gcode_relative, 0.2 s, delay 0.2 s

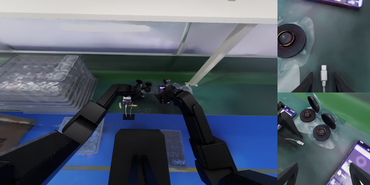R 479 -119 119, 60 41 -68, 57 -82 0, 74. L 501 -1 15, 11 -69 -71, -99 -17 1, 30. Base. Camera 218 26 569, 49 0 -87, 1 -100 1

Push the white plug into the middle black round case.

T1 G91 G1 X0.0 Y0.0 Z0.0 A0.0 B0.0 C0.0 S74.3
T2 G91 G1 X0.9 Y-0.2 Z-0.4 A0.1 B-0.3 C0.1 S0.0
